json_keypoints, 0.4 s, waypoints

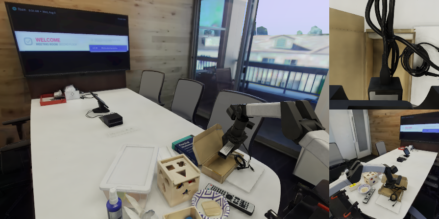R 551 -175 128, 27 -18 -94, -95 -22 -23, 43. Camera 88 558 640, 77 -53 -35, -56 -83 2
{"arm": {"points": [517.9, -153.5, 241.5, 580.5, -168.5, 135.4, 520.6, -182.4, 120.8]}}

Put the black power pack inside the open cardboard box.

{"arm": {"points": [527.0, -138.7, 190.4, 571.2, -151.2, 79.1, 552.4, -155.6, 73.9]}}
